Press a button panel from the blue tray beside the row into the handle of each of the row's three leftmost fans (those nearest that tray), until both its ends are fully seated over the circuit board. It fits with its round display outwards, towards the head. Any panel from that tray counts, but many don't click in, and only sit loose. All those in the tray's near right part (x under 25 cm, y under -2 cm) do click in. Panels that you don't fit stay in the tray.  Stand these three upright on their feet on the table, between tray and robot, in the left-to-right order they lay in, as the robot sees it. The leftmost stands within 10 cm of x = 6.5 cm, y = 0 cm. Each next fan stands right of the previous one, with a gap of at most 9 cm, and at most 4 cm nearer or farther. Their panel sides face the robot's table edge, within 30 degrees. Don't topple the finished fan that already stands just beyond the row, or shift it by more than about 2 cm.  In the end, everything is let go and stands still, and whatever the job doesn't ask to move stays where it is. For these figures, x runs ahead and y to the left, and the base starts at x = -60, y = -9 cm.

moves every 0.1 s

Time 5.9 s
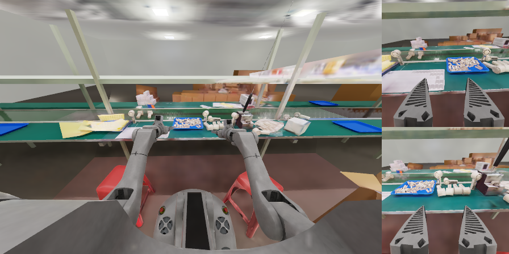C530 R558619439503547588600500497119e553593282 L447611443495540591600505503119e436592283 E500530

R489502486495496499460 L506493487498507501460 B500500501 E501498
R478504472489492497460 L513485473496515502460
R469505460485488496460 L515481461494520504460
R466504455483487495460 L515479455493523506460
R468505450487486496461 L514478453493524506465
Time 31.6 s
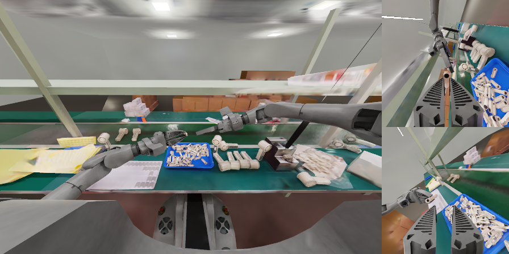C530 R511590386414548517540542582052e619538299 L493584381584498554517596477016e392573259 E500530

R518513501530489483500 L497506505472501502490
R517511502529488483500 L497506505472500502490
R518513501528486483500 L497505505472498502490
R518513501527485482500 L497506504472496502490
R517514500526484481500 L498505504472495502490
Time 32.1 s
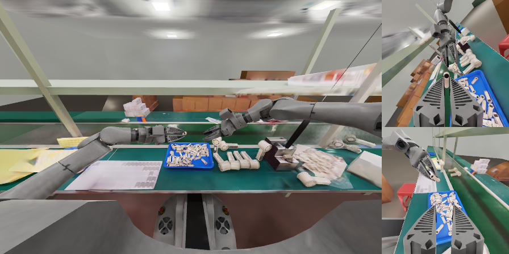C530 R521598386427563526520483596052e624536294 L492587384582527550518572433016e386561265 E500530

R516514501525482481500 L498504504471494503490
R516515501524481481500 L497502505472493503490
R516517500522480480500 L496500505474492503490
R516518499521480479500 L496499505474491504490
R516518499520478479500e499504500 L496497506474489504490
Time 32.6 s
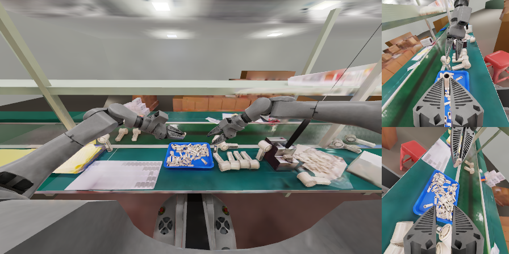C530 R531607389442575533473444579052e624534293 L490592387573555540527531409016e387553278 E500530

R515519499519477479500e498505501 L497493507475487504490
R516526497516477479500 L499493506479489504490
R515526496515476478500 L500492505482491503490
R516524498514475477500 L501492503490495501490
R515523498512474477500 L503492502
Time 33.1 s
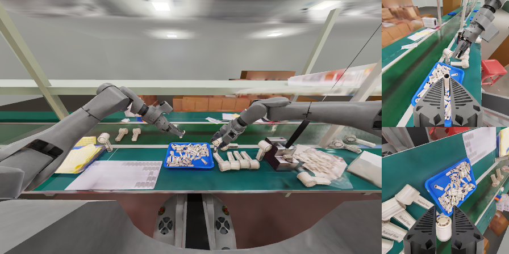C530 R539617390457583536428445543052e623535295 L488592389564570532540506409016e392545294 E500530

R516524499511474477500 L503499498e497491500
R516526499510474477500 L503501496e496490499
R516526499508473476500 L498498501
R515526500507473476500
R513523500506476479500e488505513
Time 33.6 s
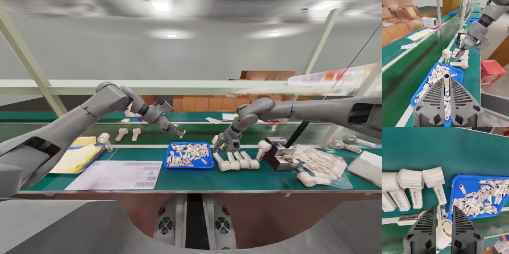C530 R550630392480591537402483489052e617535303 L488591389564570532540505409016e391543294 E500530

R511521499505479482500e491507509
R506515497502489490500
R501507495500497497500
R502504497
R503504498
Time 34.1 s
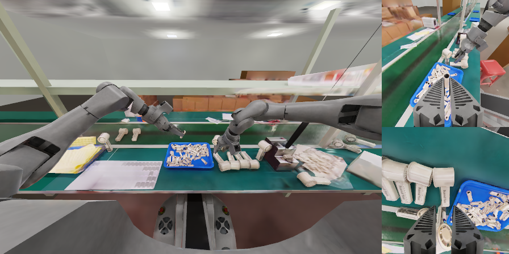C530 R551633392485591538403495475052e615536305 L489592389564570532540505408016e391543294 E500530

R504504498
R504504498
R503503499
R502502500
hold
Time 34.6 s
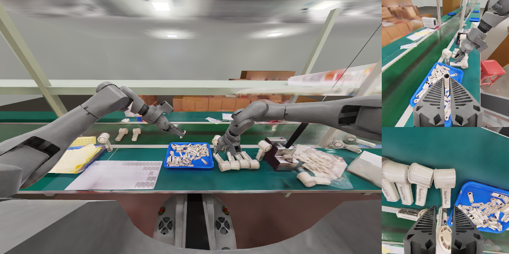C530 R552634392486592538403496475052e615536305 L489592389564570532540505408016e391543294 E500530

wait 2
R498509504500499501500
R495518508500498501500
R494522508
R494520507
R495517506
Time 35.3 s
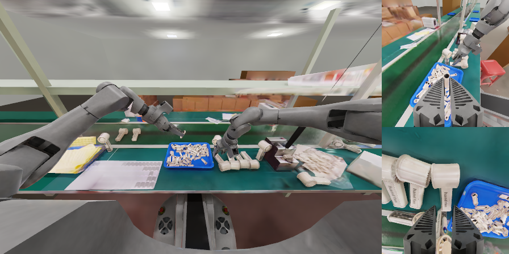C530 R551642396485592537404495473052e612540307 L489592389564570532540505408016e391543294 E500530

R496513504499499500500
R497510503
R497509502
R498508501
R498507502
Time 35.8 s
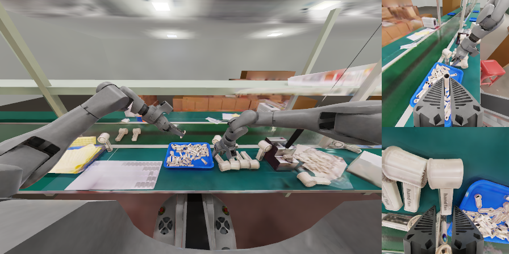C530 R550646397485592537404495473052e610542309 L489592389564570532540505408016e391543294 E500530

R498507502
R497504501
R497503501
R498503502
R498502501500500501460
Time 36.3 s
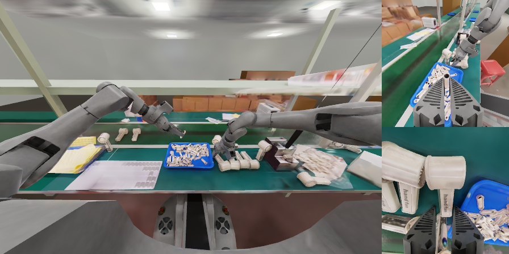C530 R550649398485592537404495473052e609543309 L489592389564570532540505408016e391543294 E500530

R498501501500500501460
R499500501501500500461
R499500501501500500461
R499500500500500500461
R499500500
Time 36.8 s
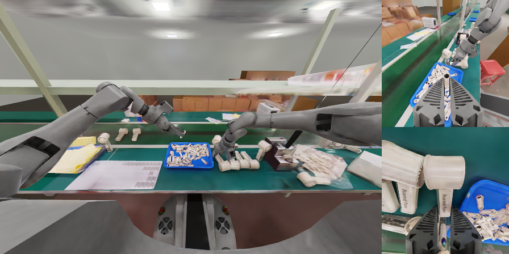C530 R550649398485592537404495473039e609543309 L489592389564570532540505408016e391543294 E500530

R499500500
R499500500
R499500500
R500489497
R501478493
R501467490
R501460491
R498460491501504505490
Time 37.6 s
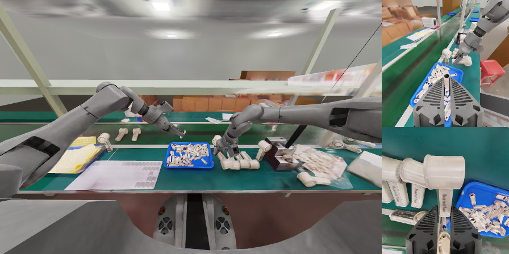C530 R551639394485592536404495473039e613538307 L489592389564570532540505408016e391543294 E500530

R494463491501509509490
R489466491501517516490 Le497493499
R484467492502523521490 Le497493499
R484473491501526523490 L497498503
R482477490500527525490
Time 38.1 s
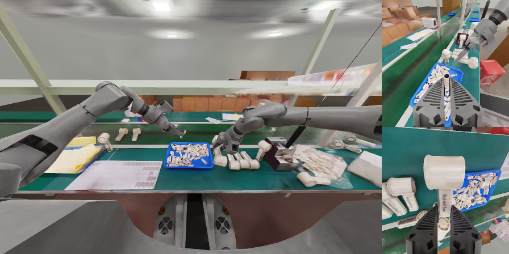C530 R543622387470584546407463507039e624537293 L489591389564570532540505408016e390541294 E500530

R482479491498527525490
R482480491497526525490
R482481494496525526490
R482482494495525526490
R483484496494525526490
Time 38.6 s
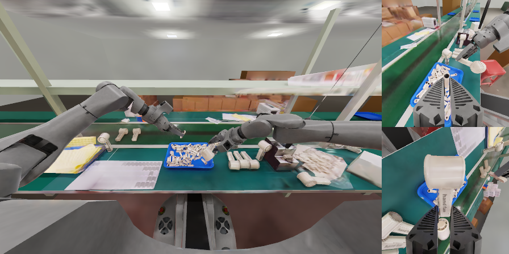C530 R532613383458571557446430547039e629540281 L489592389564570532540505408016e390541294 E500530

R482486496493524527490
R483489497492522527490
R483490497491521526490 Le498494499
R483492498489521526490 Le497493499
R482493499488520526490 L498498502
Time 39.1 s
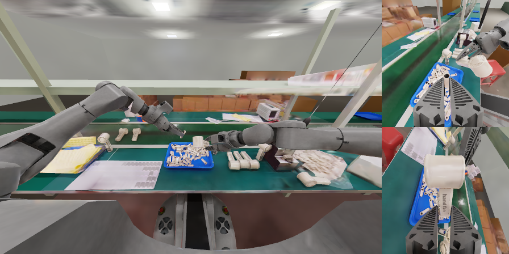C530 R521608381450559564508429570039e630542277 L489592389564570532540505408016e390539294 E500530

R480495501488519527490e497512502
R479496501488518527490e496515501
R479506497485517527490
R478503500484517528490
R477500505484517528490
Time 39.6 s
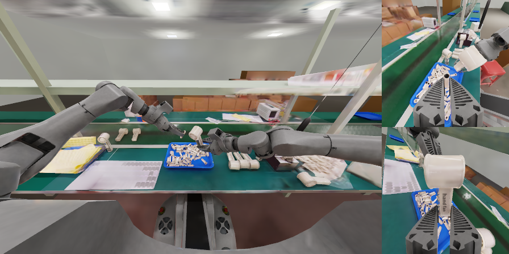C530 R511608381446551567560466573039e628548278 L489592389564570532540505408016e390539294 E500530

R477500506485516528490
R477502507484516528490
R478505508483516528490
R478506510482515528490 L504505502
R479507511481515528490 L508509504
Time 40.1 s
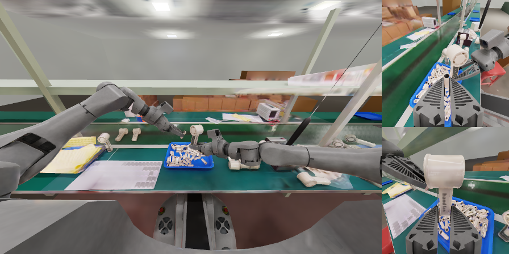C530 R500610385442546568581523553039e623558280 L490593389564570531540504408016e390539294 E500530

R479509513481515527490 L513513505e505503506
R479511513481515527490e480532501 L514515507e506505507
R481509512483513524490e481530499 L513511506
R483514506484510521490 L512510506
R490505504492506512490 L506506505
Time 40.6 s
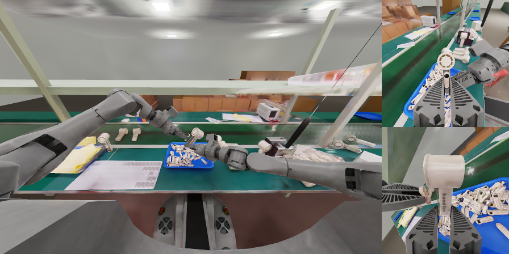C530 R491616390439543567572566523039e616570281 L496599391565570531540504408016e393542298 E500530

R497498504499502504490 L502502502
R499495503 L499501502
R500495504 L499501502
R500495504 L499501502
R500495503 L499501502
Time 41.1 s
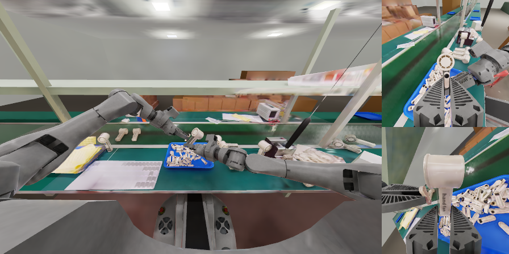C530 R491616390439542567571567522039e615571281 L496599391564570531540504408016e394542298 E500530

R500497503
R500498502
hold
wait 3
L500502501
L501504502501499500490
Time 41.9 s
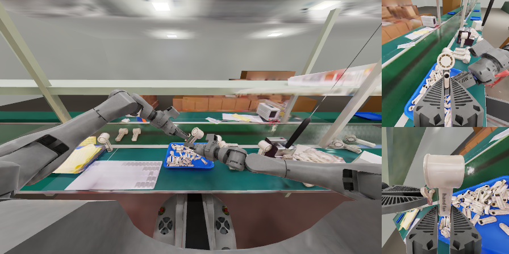C530 R491615391439541568570568522039e615571281 L496600392564570532540505409016e394542298 E500530

L501505502
L501506500
L503505501
L504505501
L504504501
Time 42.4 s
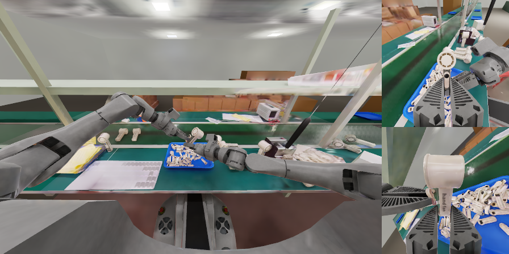C530 R491615391439541568570568522039e615571281 L497602393564569533541506409016e394544298 E500530

L503503501
L503502501
L503502501
L503503501
L503503502
